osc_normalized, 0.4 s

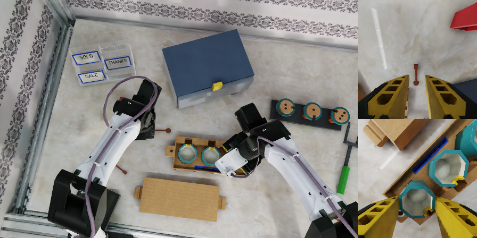R 307 -82 55, -16 19 -97, 70 71 2, 58. L 369 209 53, 7 -2 -100, 99 11 7, 26. Camera 188 83 946, 24 3 -97, 13 -99 0

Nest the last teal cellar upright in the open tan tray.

[0.001, 0.001, -0.003, -0.003, 0.005, 0.000, 0.63, 0.000, 0.000, 0.000, 0.000, 0.000, 0.000, 0.45]
